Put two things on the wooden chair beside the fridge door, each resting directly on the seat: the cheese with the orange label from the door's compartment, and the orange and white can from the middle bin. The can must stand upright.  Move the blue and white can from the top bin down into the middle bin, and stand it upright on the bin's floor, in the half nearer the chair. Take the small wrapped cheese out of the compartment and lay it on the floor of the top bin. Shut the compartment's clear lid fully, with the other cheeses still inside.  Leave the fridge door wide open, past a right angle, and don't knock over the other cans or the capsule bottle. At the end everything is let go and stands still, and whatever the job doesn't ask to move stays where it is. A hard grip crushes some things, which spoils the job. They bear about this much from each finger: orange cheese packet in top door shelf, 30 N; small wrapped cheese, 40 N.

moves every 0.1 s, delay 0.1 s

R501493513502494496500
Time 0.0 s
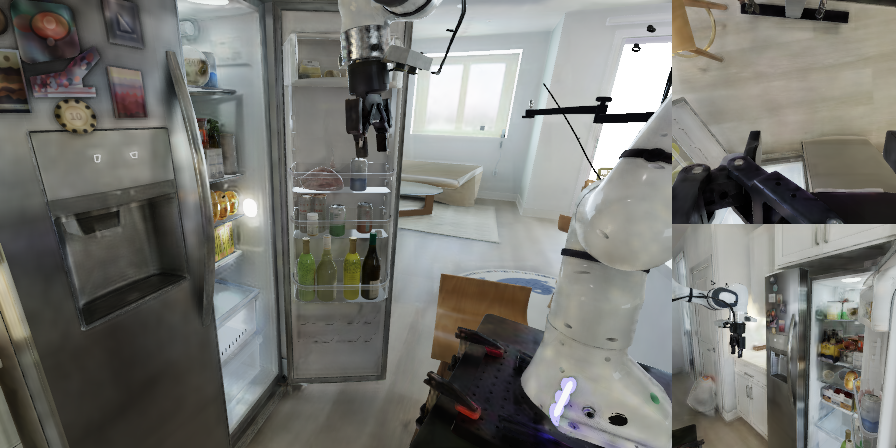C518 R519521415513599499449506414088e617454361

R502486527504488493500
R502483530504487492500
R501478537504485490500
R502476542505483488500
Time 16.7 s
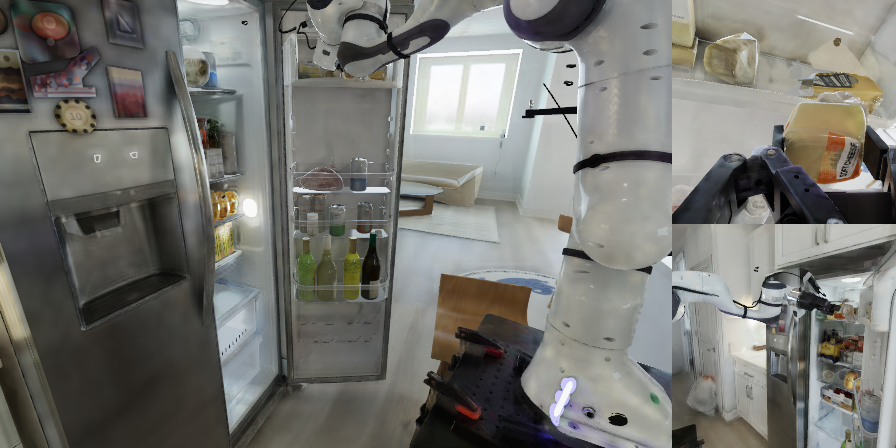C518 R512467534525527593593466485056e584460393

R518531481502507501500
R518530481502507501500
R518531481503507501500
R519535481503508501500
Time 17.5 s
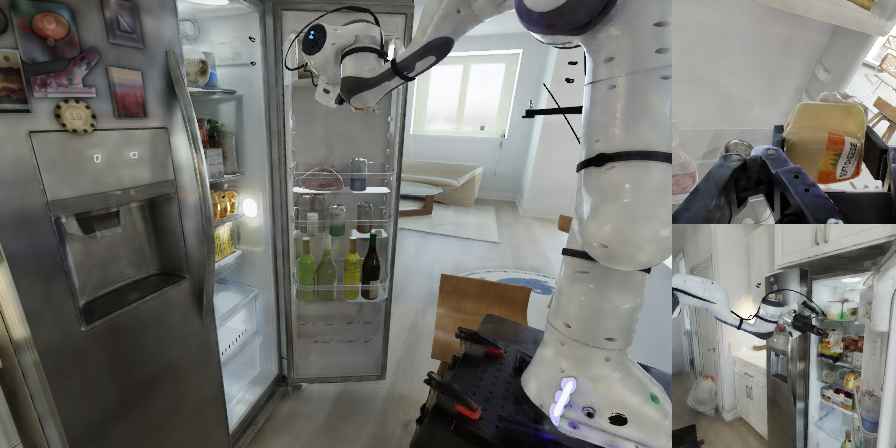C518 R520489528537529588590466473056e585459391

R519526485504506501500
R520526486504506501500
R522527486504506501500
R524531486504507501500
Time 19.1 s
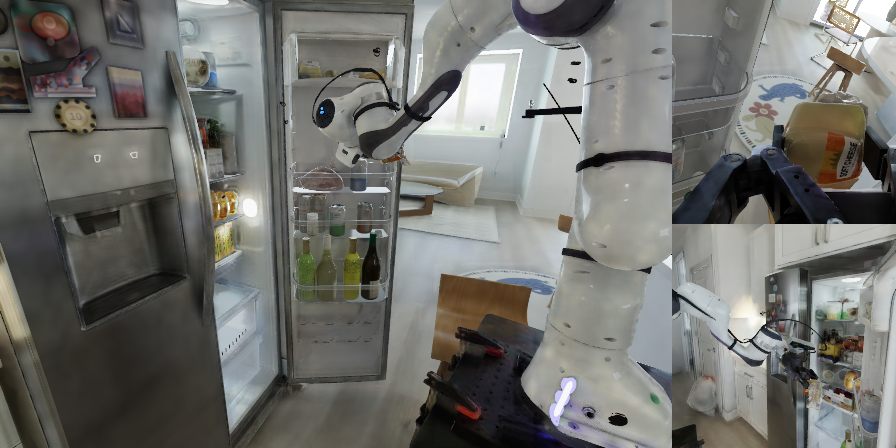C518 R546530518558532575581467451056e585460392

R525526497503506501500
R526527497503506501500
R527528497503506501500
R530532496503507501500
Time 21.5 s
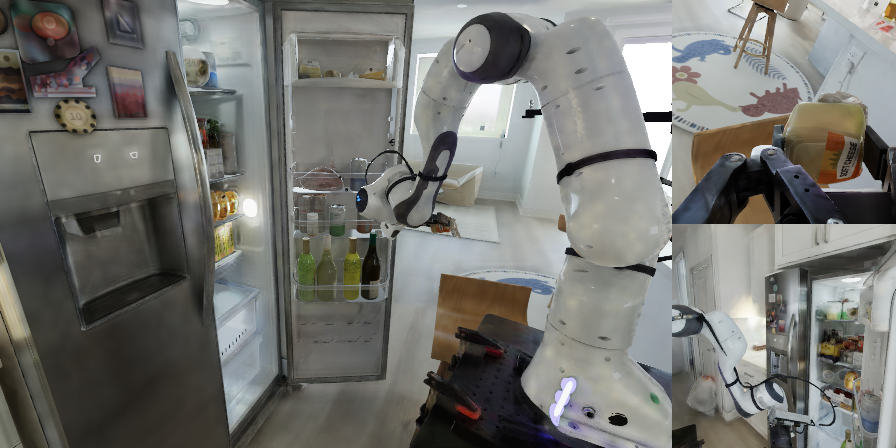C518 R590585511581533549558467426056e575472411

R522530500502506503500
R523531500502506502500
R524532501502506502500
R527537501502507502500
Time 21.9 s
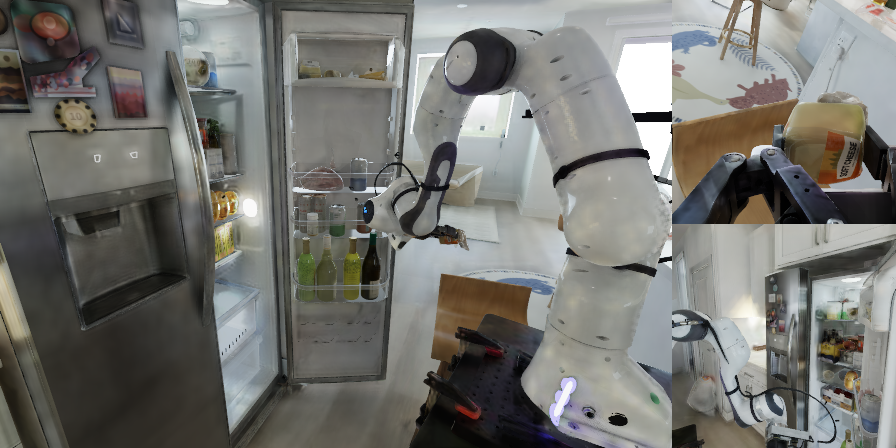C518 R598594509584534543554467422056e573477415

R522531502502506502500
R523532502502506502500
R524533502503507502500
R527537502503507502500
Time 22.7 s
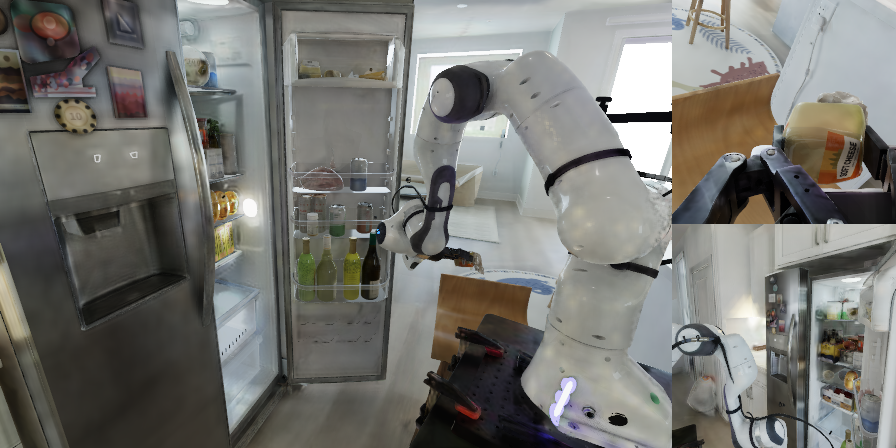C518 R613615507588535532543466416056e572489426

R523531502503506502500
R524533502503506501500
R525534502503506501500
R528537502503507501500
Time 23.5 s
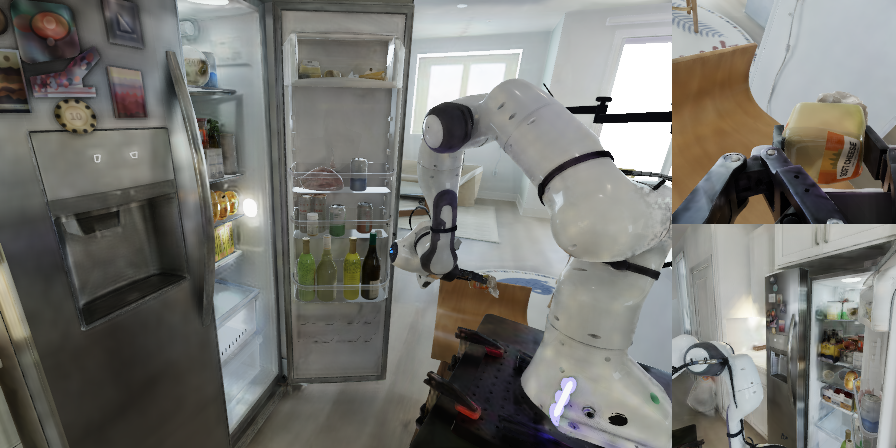C518 R627633505591536521534466412056e573503436

R523531503503506501500
R524533503503505501500
R524535504503505501500
R526539503503505501500
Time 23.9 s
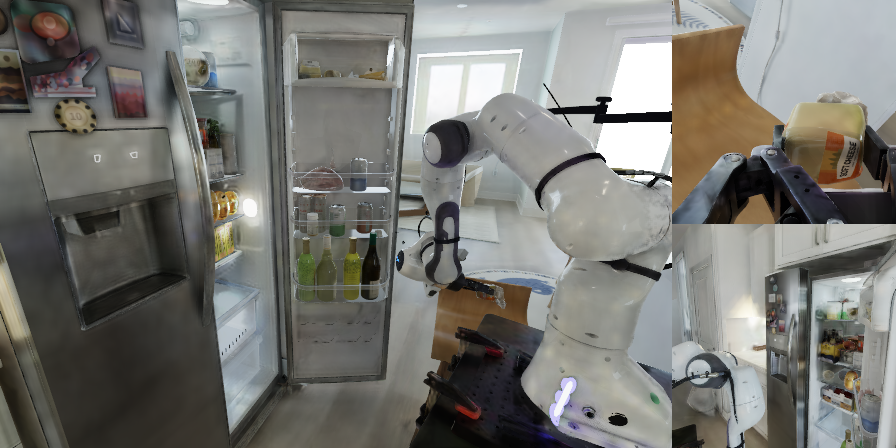C518 R634642504592537515529466410056e575511440

R527543504503505501500
R527545505503504501500
R526545506503503500500
R524546507503502500500
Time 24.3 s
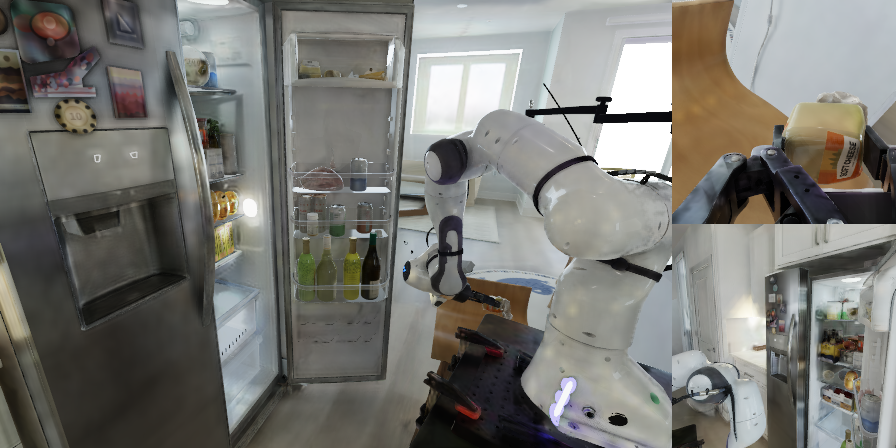C518 R642655503592538510524466409056e579523444

R523546508503501500500
R520543509503501500500
R517538510503500500500
R514533510503500500500
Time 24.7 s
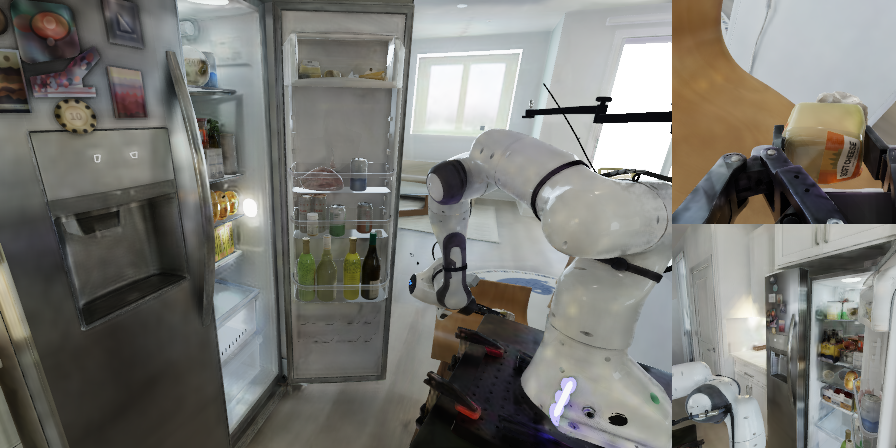C518 R648666503592538509523465409056e581533446

R512527510503500500500
R510522509503500500500
R509517508503500500500
R507512507
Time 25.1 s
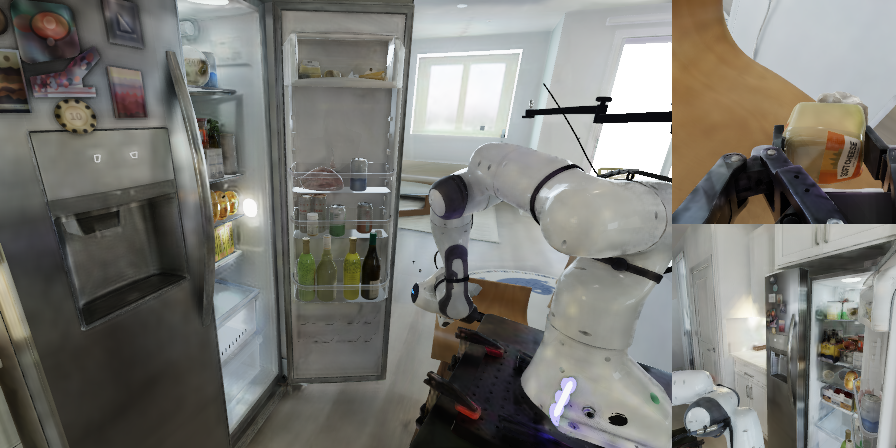C518 R651675503592538509523466409056e584542447

R505510507
R504510506
R504510506
R504511505
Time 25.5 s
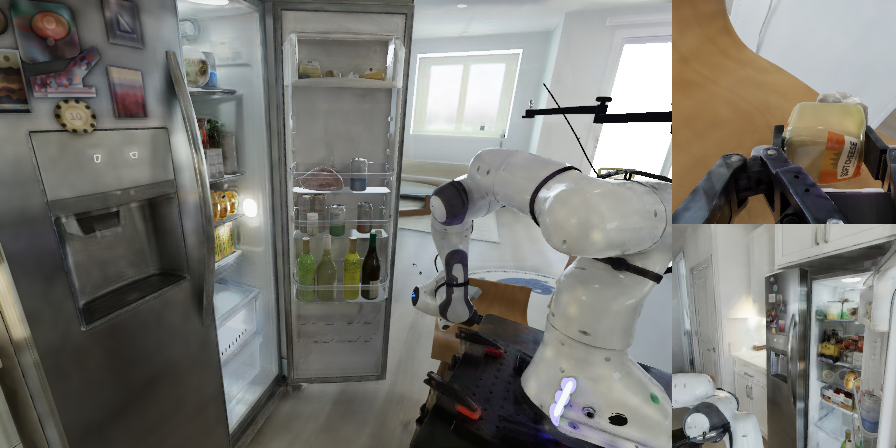C518 R651678504592538509523467409056e585545447

R504510504
R504507504
R504504504
R503502504
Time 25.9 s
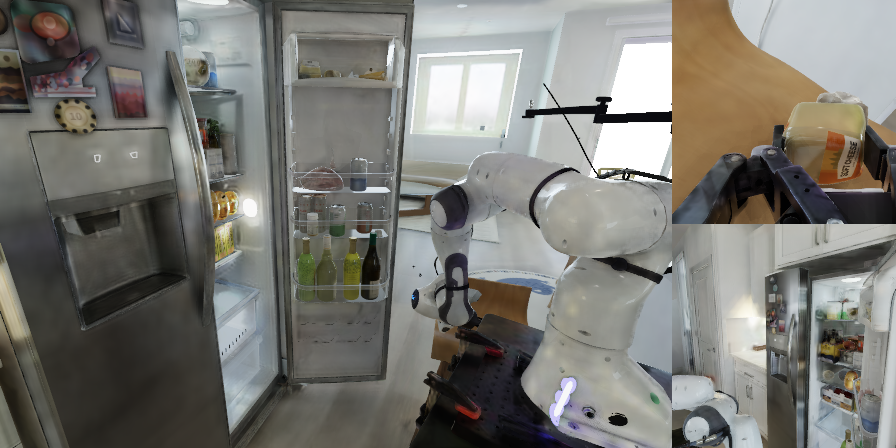C518 R651679504592538509523467408056e585547446

R503503504
R503503503e505502501
R502503502e505502501
R502503501
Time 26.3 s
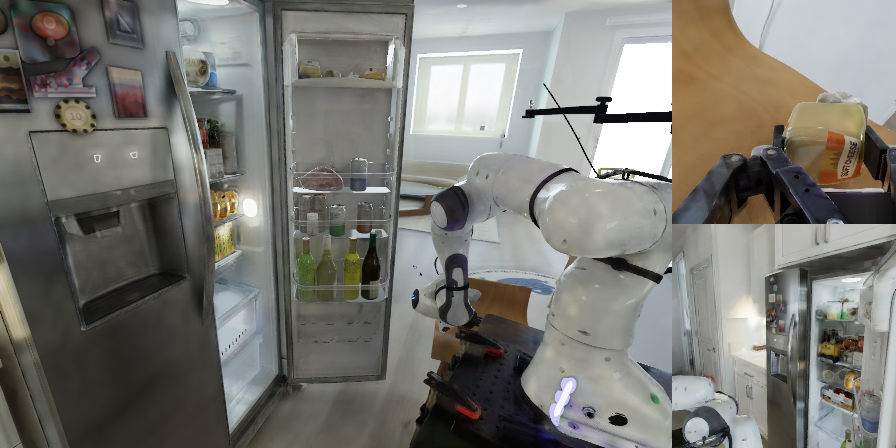C518 R652679505592537509522467408056e585548446

R501503500
R500503500
R499503499
R499502499
R499503499500499500532
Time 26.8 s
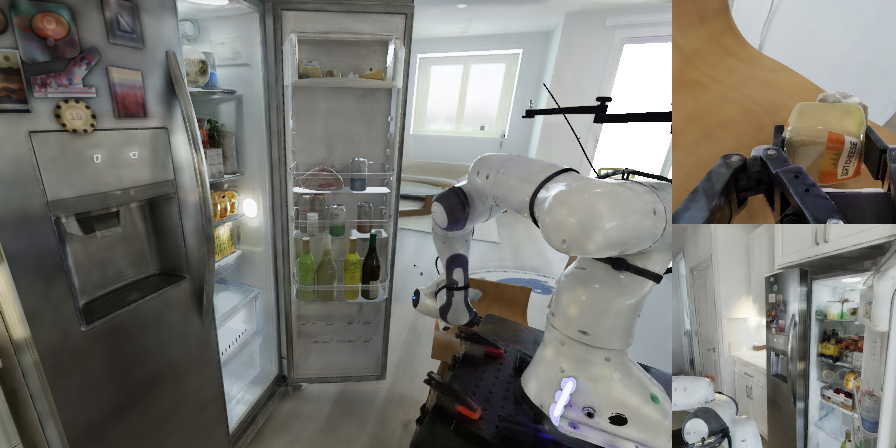C518 R652679505592537509522468408056e586548447

R499503499500499500532
R499502499500499500529
R499499500500499500520
R499496502500499500510
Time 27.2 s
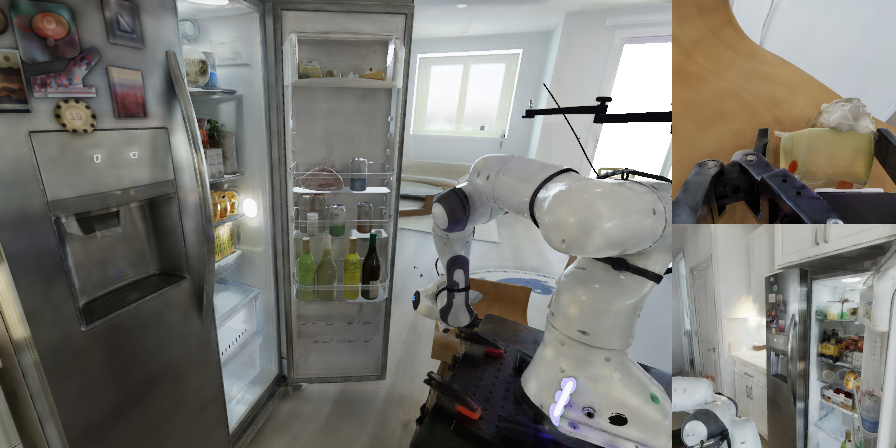C518 R652681504592538510523468408086e586549447

R499495502
R499495501
R499495501
R499495500
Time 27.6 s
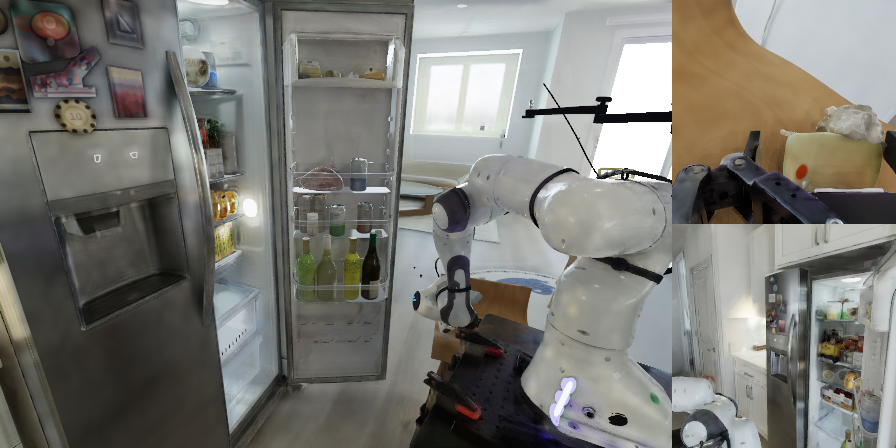C518 R652681505592538510523468408088e586549447

R499496500
R499497499
R500498498
R500498497
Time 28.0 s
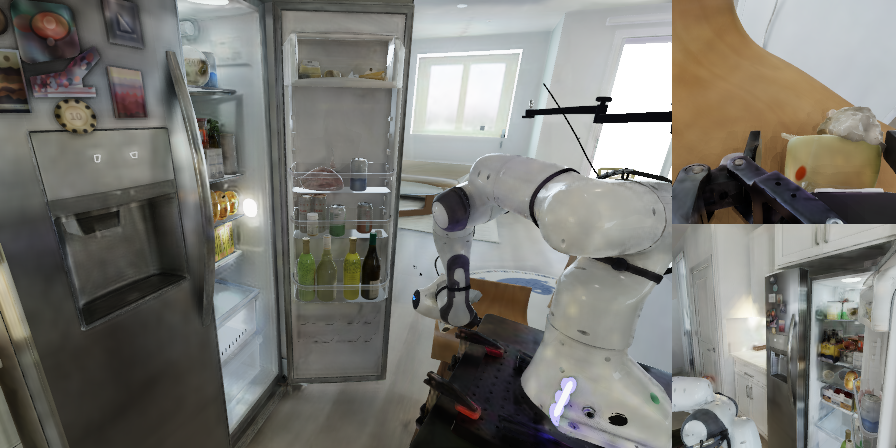C518 R652680506592538511524469408088e586548447

R500499497
R500499497
hold
hold
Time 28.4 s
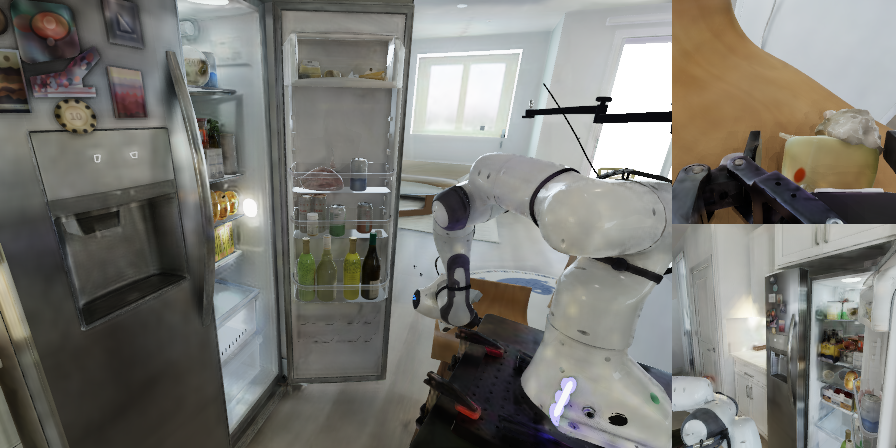C518 R652680505592538510523468408088e586548447

hold
hold
R489498500
R479495499
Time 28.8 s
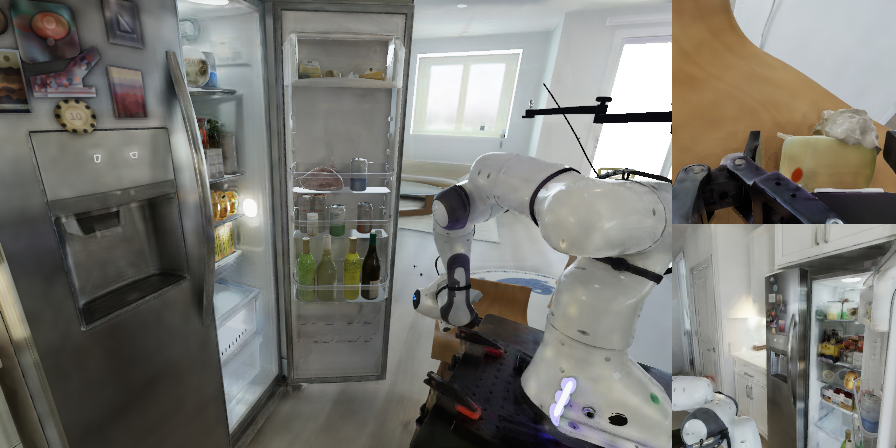C518 R652680505592538510523468408088e586547447

R464482497
R454469495
R459447494
R469431493
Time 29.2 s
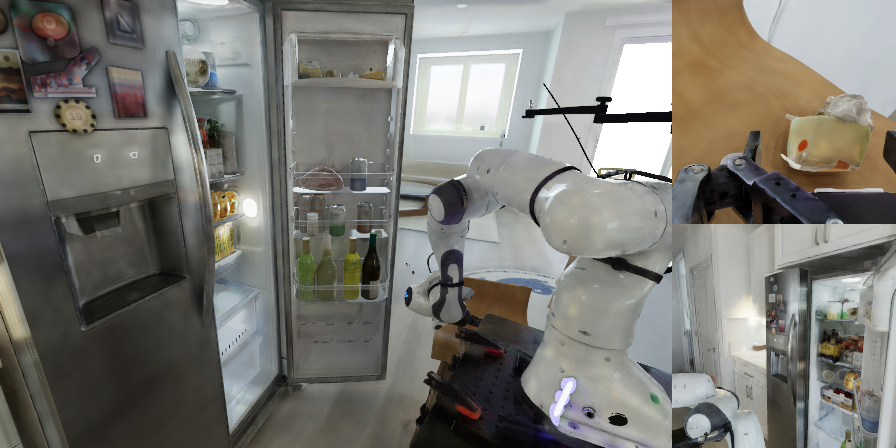C518 R640675506591539513526468409088e582540446

R476422492501501499500
R478419491501499501500
R470424493501493503500
R462429497501488504500
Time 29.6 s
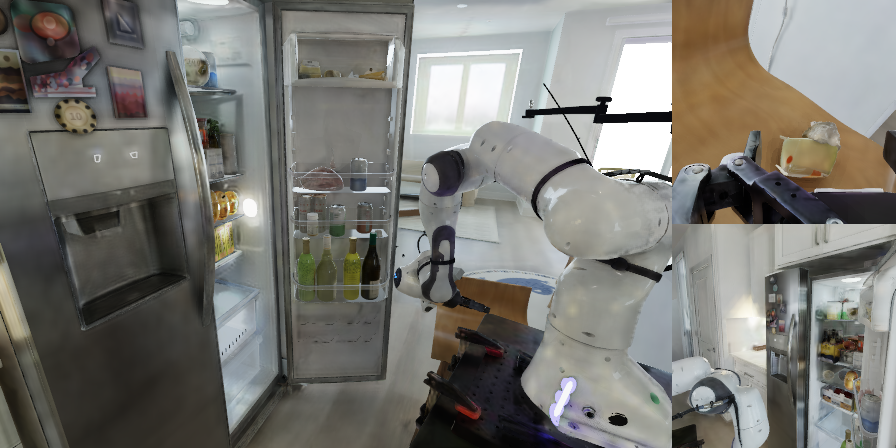C518 R632657507591538515528469409088e577525444

R451436500502482505500
R445441503503479507500
R443444505503477508500
R443445507503477508500
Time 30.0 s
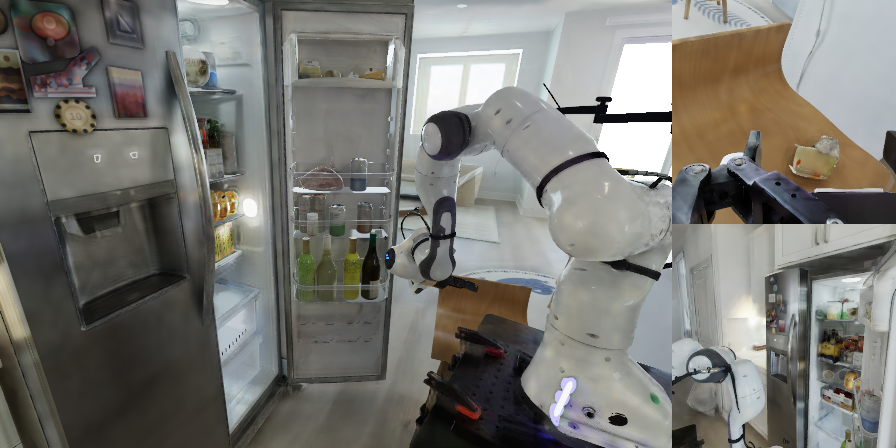C518 R614637509583543535549473417088e573502435

R445444508503477508500
R445444510504477508500
R445444511504477508500
R445444512504477508500
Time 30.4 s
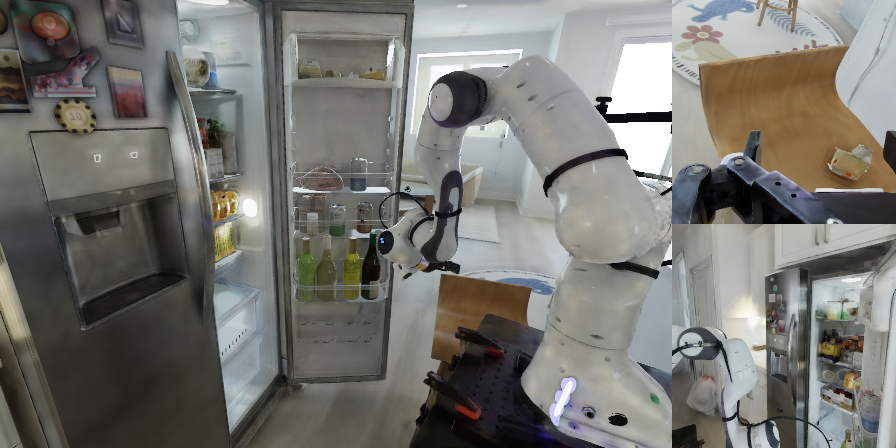C518 R595622513568548556571479432088e573487425

R444444512503477508500
R444444513503477508500
R444443514503477508500
R444443515504477508500
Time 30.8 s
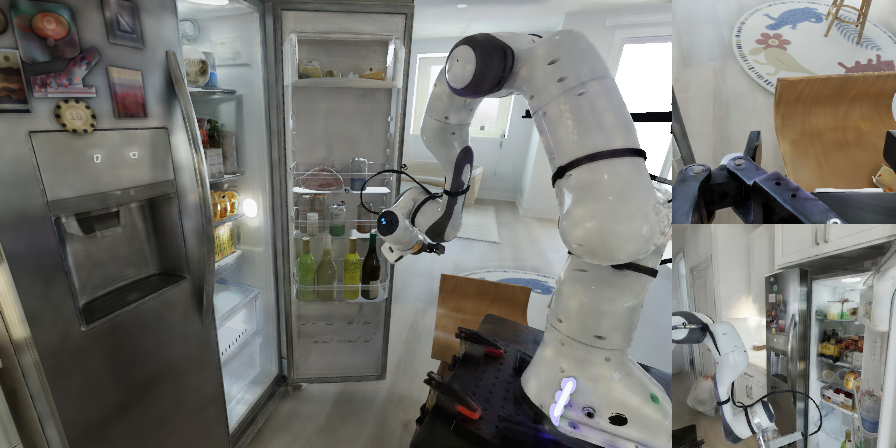C518 R576607516547551573587487453088e577475415

R446446516504478507500
R448449517504479507500
R449453521503480506500
R450456524503481506500
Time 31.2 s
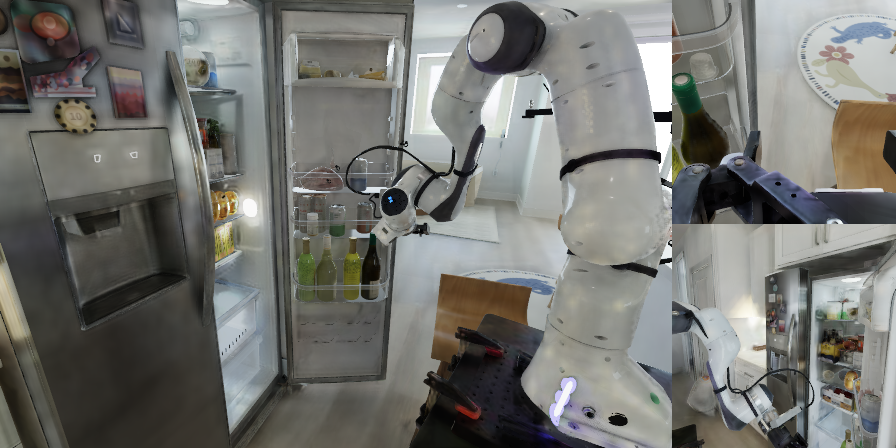C518 R559592520524551583597495475088e582468408

R454463530504483504500
R458468535504485503500
R462475537504487503500
R470482534503490502500
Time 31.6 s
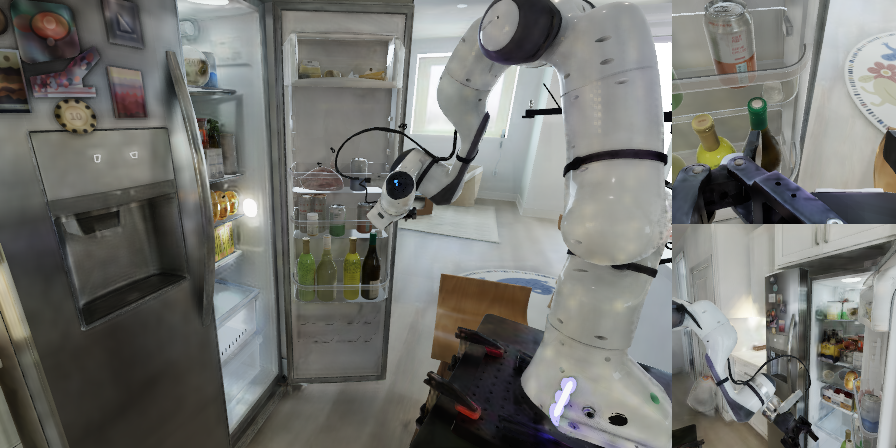C518 R548582524509549587600498491088e584465406

R475488534502492502500
R479493534502494501500
R481497534501495501500
R482499533501496501500
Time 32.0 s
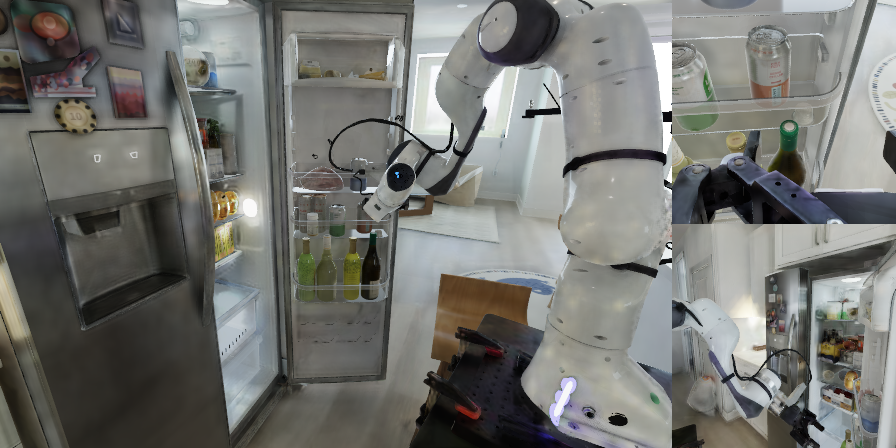C518 R541577529500547588600499500088e584466406

R484500530501496501500
R486500528501497501500
R488501525501497501500
R489501524
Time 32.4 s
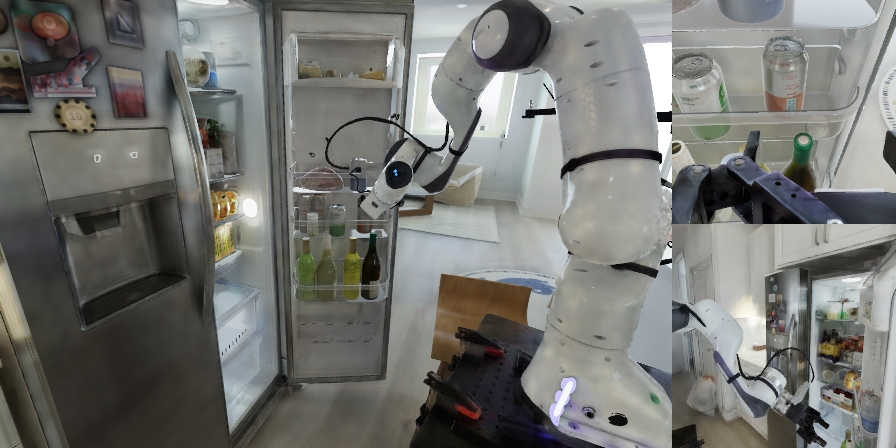C518 R537576534496546589600499505088e583468409

R490501523501498501500
R490500523
R492501521501498501500
R493502519
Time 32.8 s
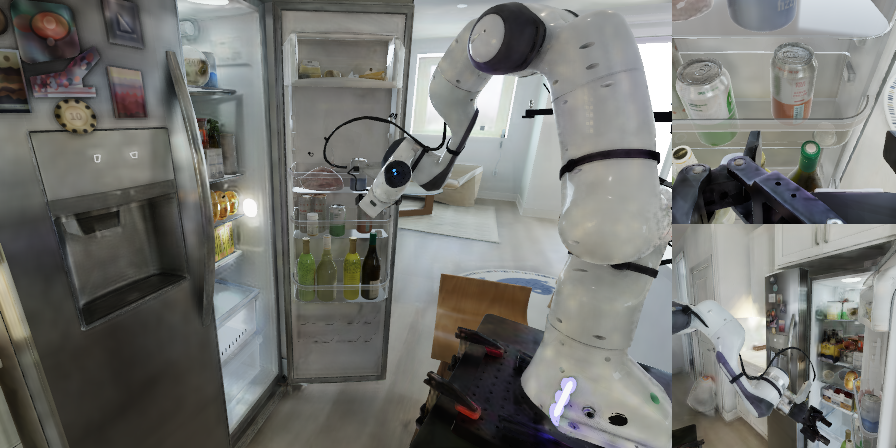C518 R535575536494546589600499507088e582469410

R495503517
R496503516
R497503516
R497502515
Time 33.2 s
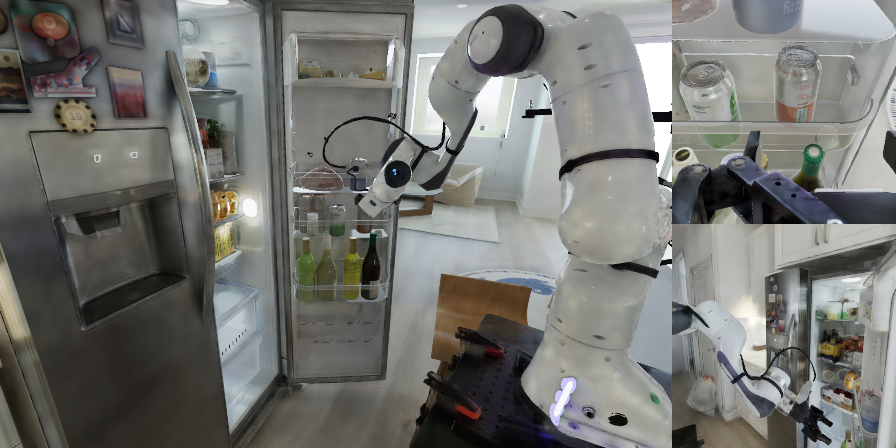C518 R534575536493546589600499508088e582469411

R497502514
R497501511
R497500506
R498499502
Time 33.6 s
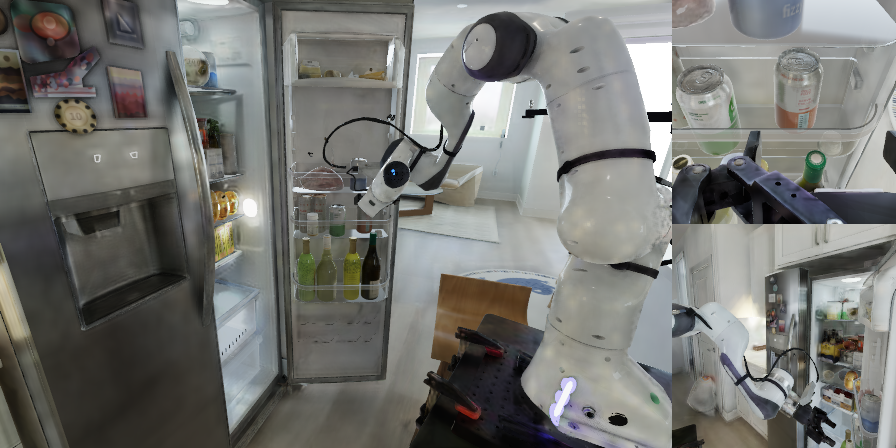C518 R534576540493545589600500508088e581471413

hold
R501498498
R501498498
R501498498
R501498498
R501498498
R501498498
R501498498
R501498498
R501499498
R501499498
R501499498
R502500498
R502500498
hold
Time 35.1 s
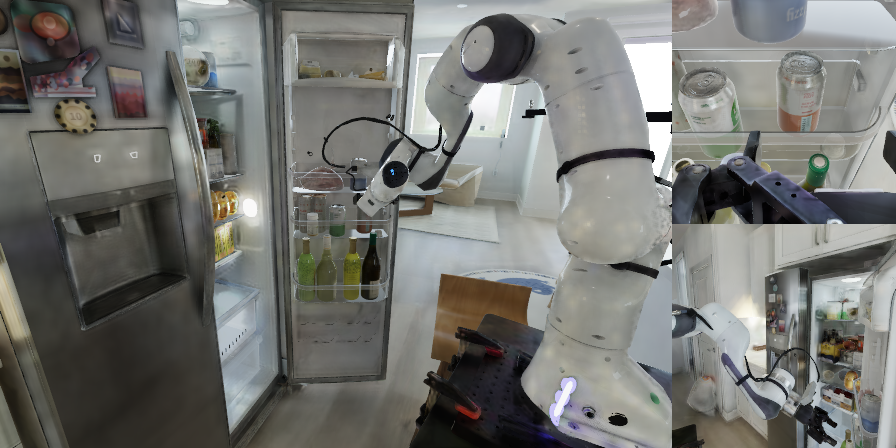C518 R533575540493545589600500508088e581471413

hold
hold
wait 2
R498507514502500500500
R496513527503500500500
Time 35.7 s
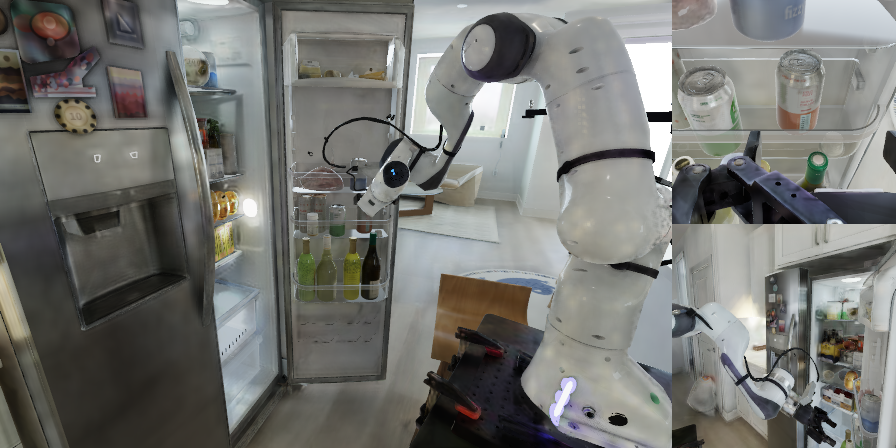C518 R533575540493545589600500508088e581471413

R495520540505500501500
R493521539504501501500
R491526544504501501500
R488527548505500501500
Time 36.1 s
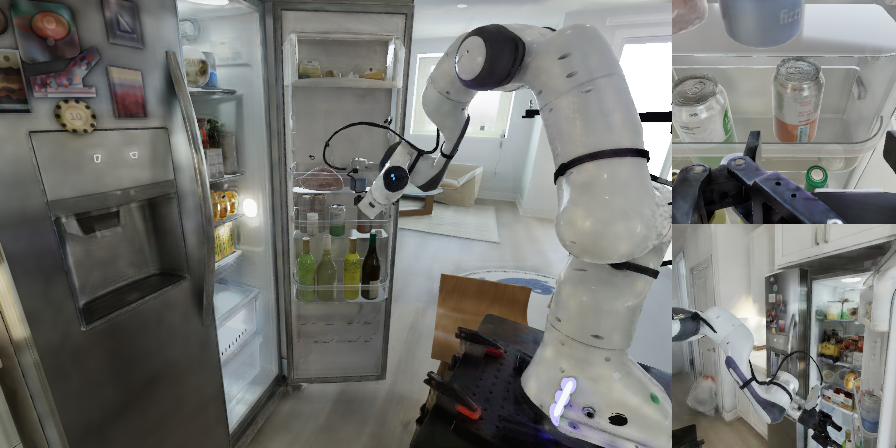C518 R534579547493543590600499508088e579476418

R487528553506500501500
R488524544505500501500
R489523544503500501500
R488520544503500501500
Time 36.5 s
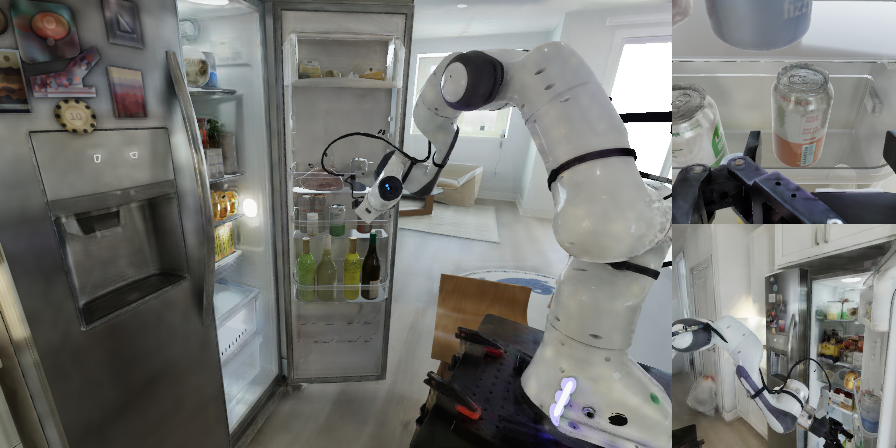C518 R533583557493540592600499508088e576483424

R489517545
R490518543
R490518538
R491517528
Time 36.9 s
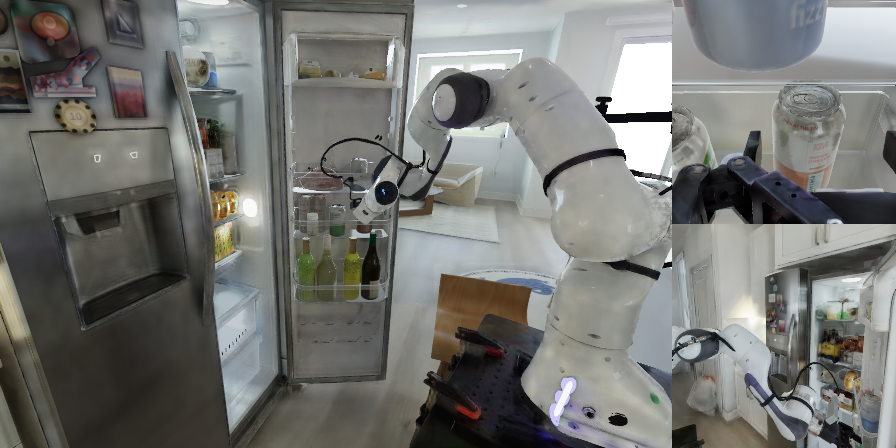C518 R532585567493537593600499508088e575491430

R491515524
R491514521
R492513520
R493513519
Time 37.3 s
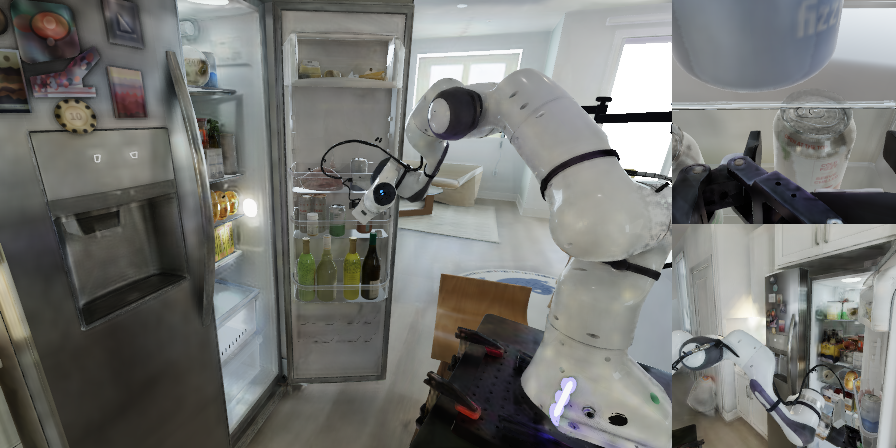C518 R531587573493536593600500508088e574497433

R494514518
R494514517
R494514516
R494513514
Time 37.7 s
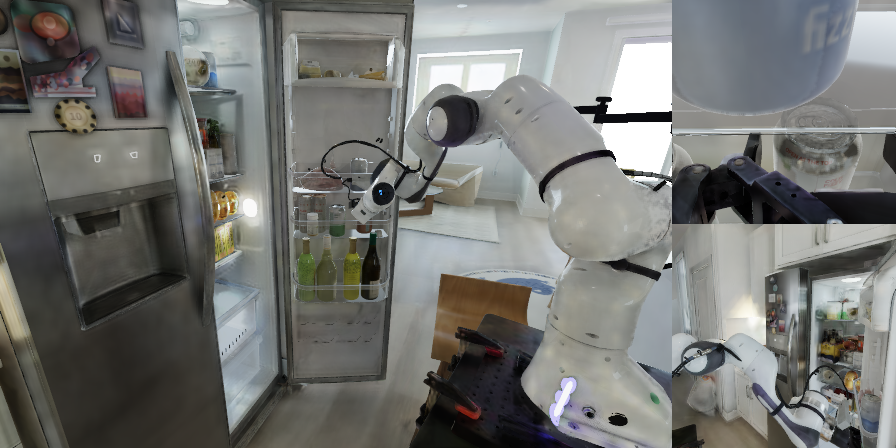C518 R531587576493536593600500508088e574500435

R494512511
R494512508
R494511506
R494511505
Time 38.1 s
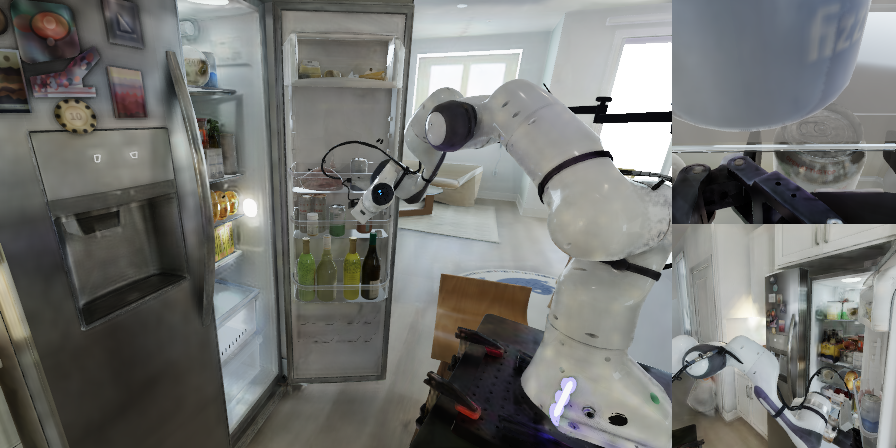C518 R530588577493536593600500508088e574502436

R495509504
R497507504
R499503502
hold
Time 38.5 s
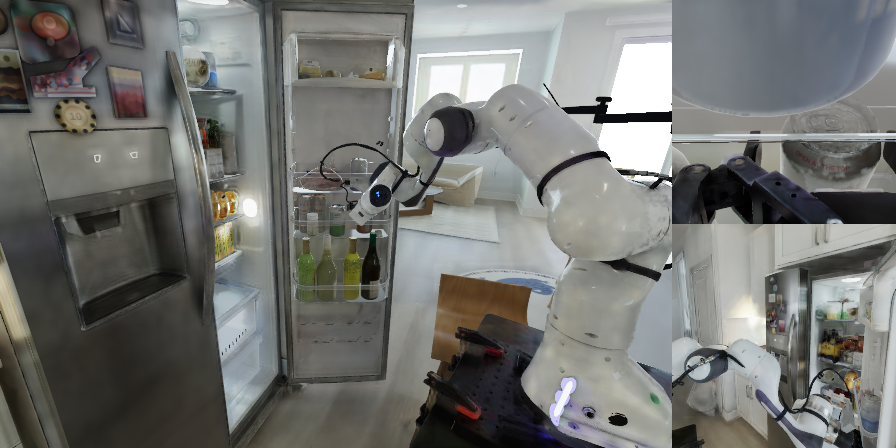C518 R529591579493537592600500508088e574505438

hold
R500498499
R500498499
R501499498
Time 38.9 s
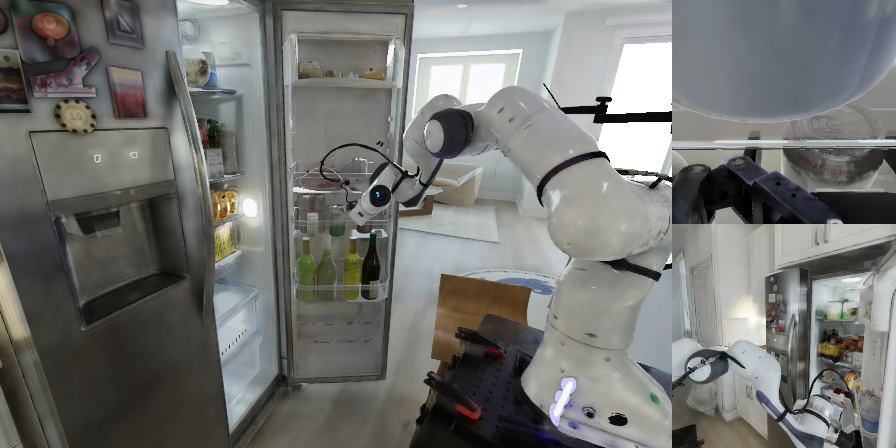C518 R529591579493537592600500508088e574506438

R501499498
R501499498
R501499498
R501499498
R501499498
R501499498
R501499498
R501499498
R501499498
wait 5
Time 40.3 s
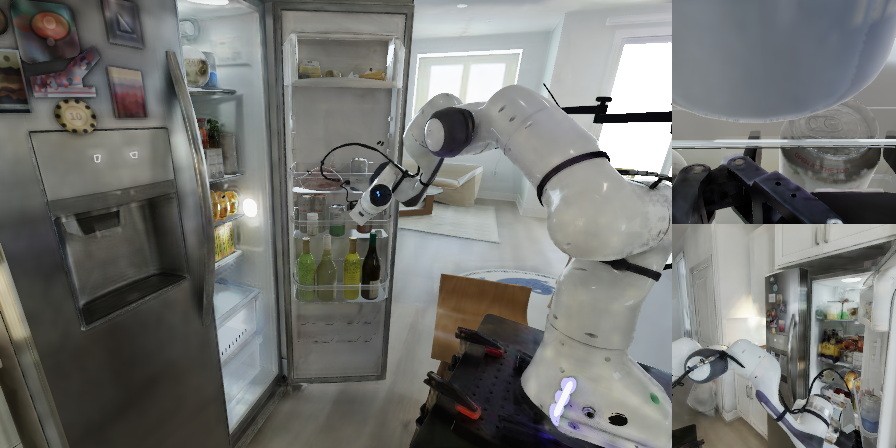C518 R529591579493538592600500508088e575505438

hold
hold
hold
R499500501500500500460
R499500501500500500460
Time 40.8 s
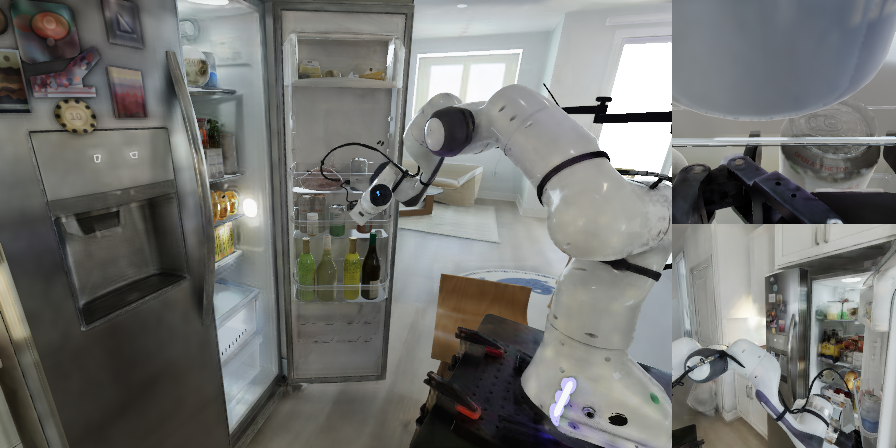C518 R529591578493538592600500508085e575505438

R499500501500500500463
R499500501500500500474
R499501501500500500481
R499501501500500500481
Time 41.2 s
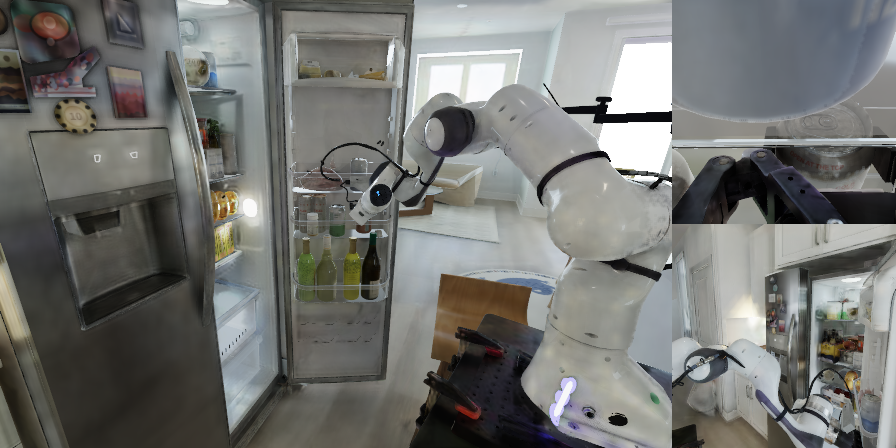C518 R529590578493538592600500508067e575505438

R499501501500500500481
hold
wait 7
R500493492505499501490
R500485483510499501490
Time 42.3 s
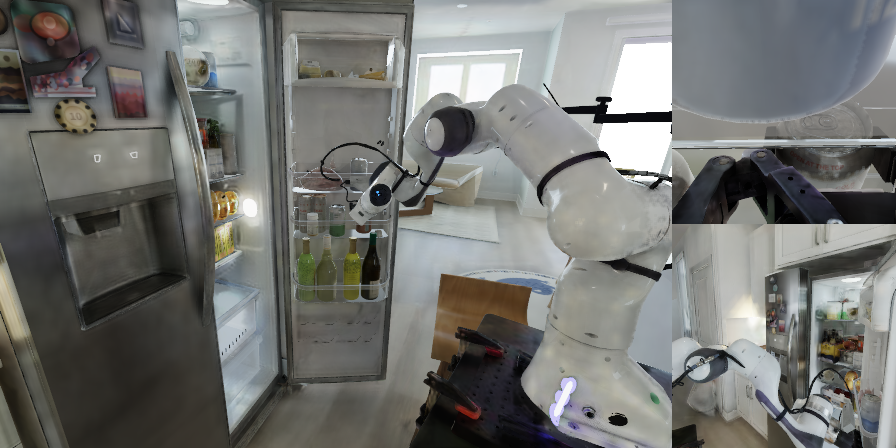C518 R529590578493538592600499508067e574504437

R501479478517500502490
R502474474522500503490
R503469472526500504490
R503465472528499504490
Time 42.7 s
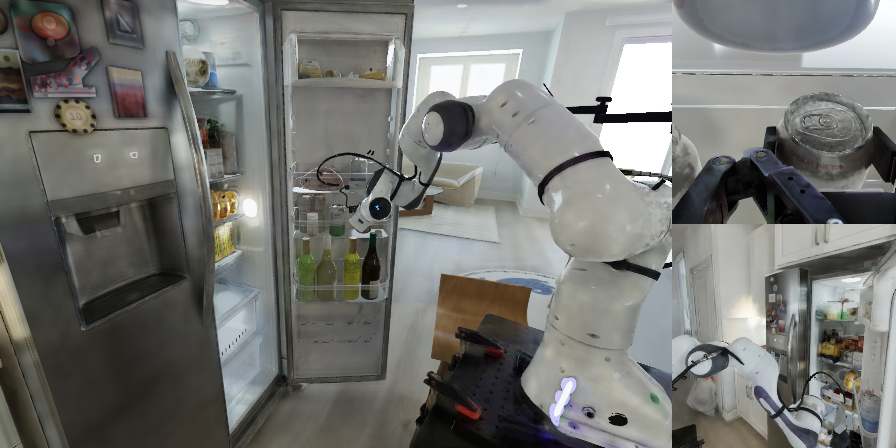C518 R529589575493520598600498507067e571502434

R503465473528499504490
R503467476528498505490
R503471479527497505490
R502475482528497504490e478512491
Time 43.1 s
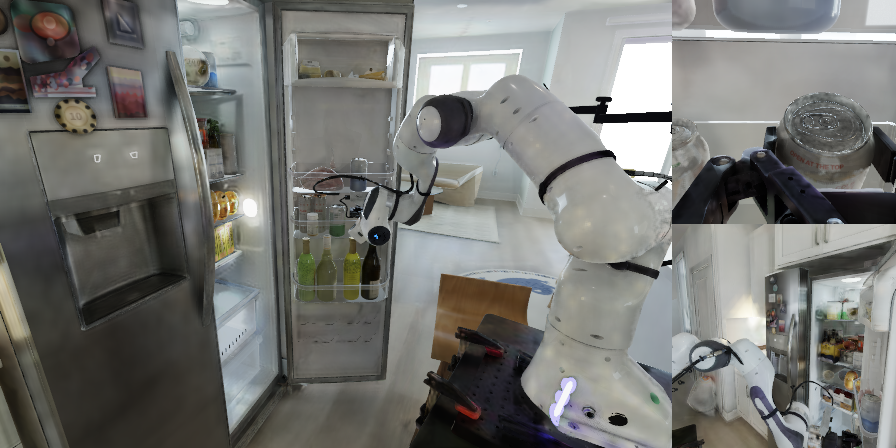C518 R530584568495494600600498505067e566501431

R500480485528496504490e475523494
R496483486529495504490
R495485485529496504490
R496485485530496505490
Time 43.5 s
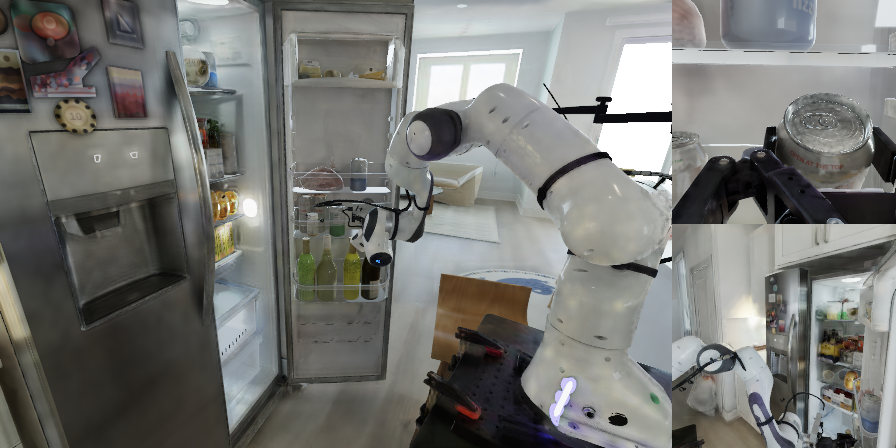C518 R531582564494470595600497505067e561508430

R496483484528497505490
R496481482527496505490e482542499
R496475476520496504490e483518492
R495469470513496504490
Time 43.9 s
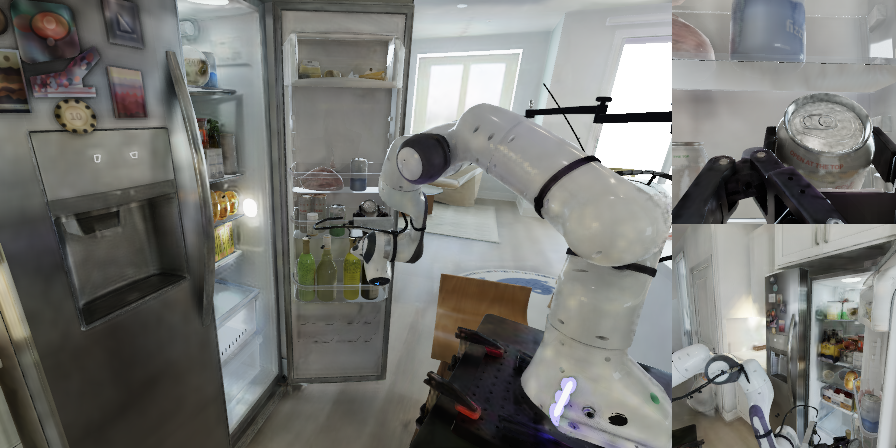C518 R533581558495449586600497505067e556517430

R494464466508496503490
R497460462505496503490
R502459461501497503490
R506459460497497504490
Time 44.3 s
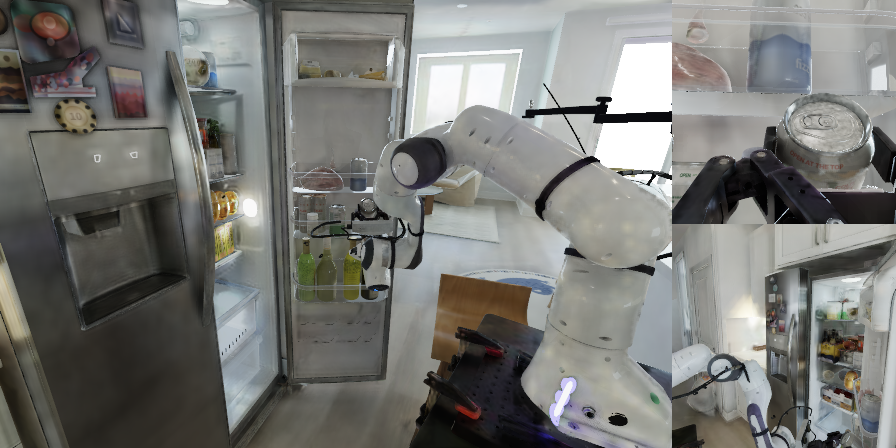C518 R530576550493444583600496506067e553515426

R507463463489498503490
R508466466482498503490
R512474469477499504490
R517478469474501504490
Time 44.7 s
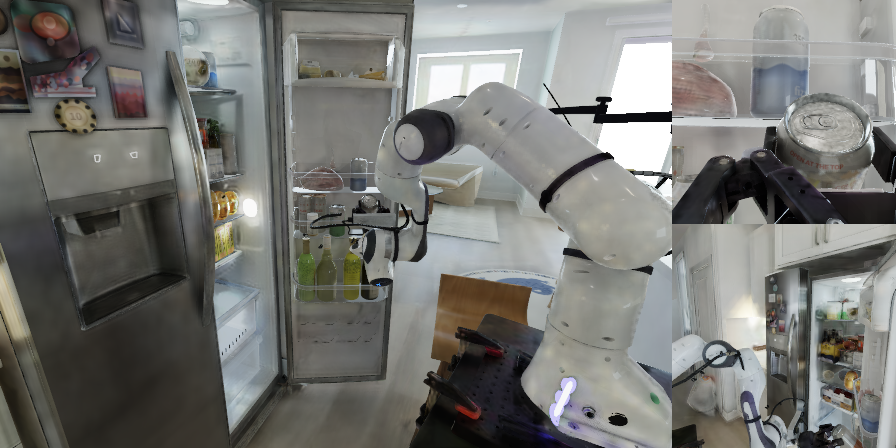C518 R531572544494456590600498506067e555501420

R522483469474503505490
R526487468474504505490
R531492468476507505490
R533497469478508506490
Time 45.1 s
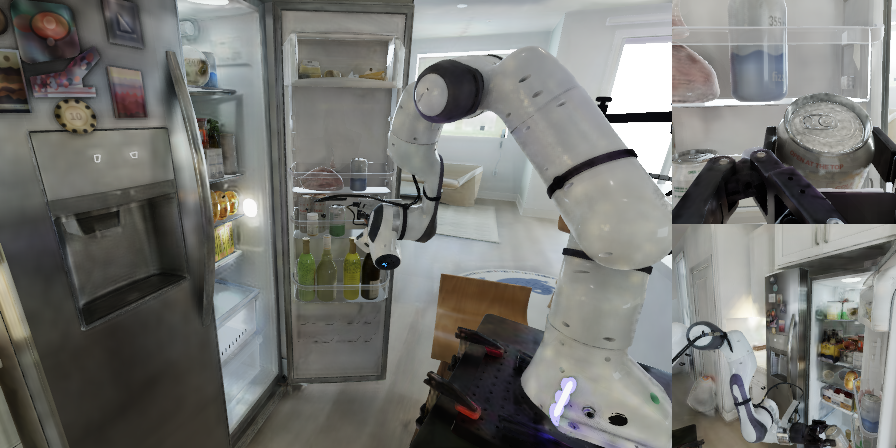C518 R538573538500482598600502500067e562484414

R536503472481510506490
R538508476485511506490
R533506482489509505490
R534509487493510504490
